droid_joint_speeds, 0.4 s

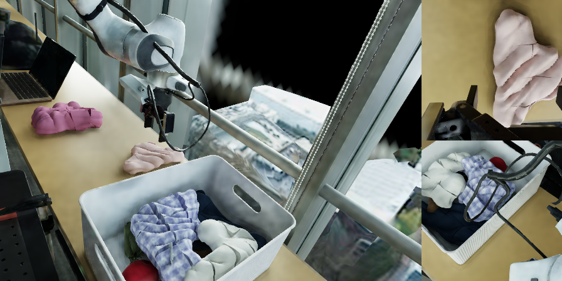R joints 18 43 1 -89 -2 131 17, 664 231 126, -1 0 -100, -5 100 0, 88. Camera 293 -411 554, 61 63 -48, 78 -58 22

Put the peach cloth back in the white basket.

[0.00, 0.14, 0.02, 0.00, -0.03, 0.14, -0.15, 0.00]
